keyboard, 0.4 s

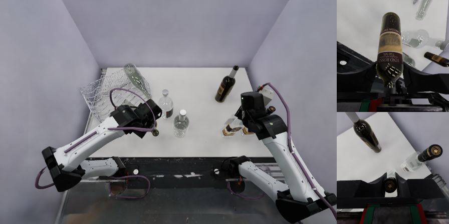R 365 617 352, 41 58 71, 86 2 -51, 27. L -94 653 307, -6 85 52, 60 -39 70, 75. Camera 853, 0 87 50, 100 0 0

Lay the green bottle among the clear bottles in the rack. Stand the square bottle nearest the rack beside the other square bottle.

R> r1 x27 L> x42
